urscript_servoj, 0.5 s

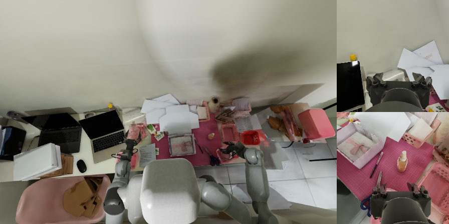R joints 58 -43 -98 110 14 -28 -64, 262 -458 121, 37 32 -87, 65 -76 -1, 63. L joints 98 -74 -34 -129 -12 16 3, 413 209 212, 95 -17 -25, -17 -98 1, 89. Camera 69 -42 1364, 38 -2 -92, -8 -100 -1
servoj([1.0088, -0.7513, -1.7092, 1.9253, 0.2497, -0.4800, -1.1161]) # right
rq_move(76) # right
servoj([1.7183, -1.2835, -0.5986, -2.2594, -0.2149, 0.2866, 0.0476]) # left
rq_move(0) # left

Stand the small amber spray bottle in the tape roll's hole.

servoj([1.0767, -0.7197, -1.7500, 1.8955, 0.3348, -0.4543, -1.0638]) # right
rq_move(73) # right
